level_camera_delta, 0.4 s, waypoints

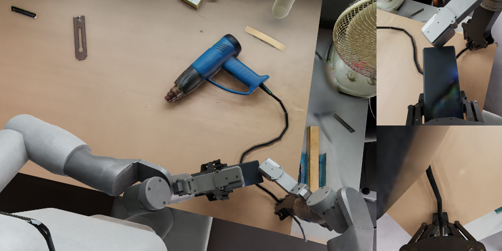R 217 843 -49, -13 99 -1, 72 10 69, 7. L 57 739 17, 65 75 13, 20 0 -98, 57. Camera 857, -5 98 21, 100 5 0

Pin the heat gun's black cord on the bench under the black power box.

R495497503501499502493 L547504488500500500459
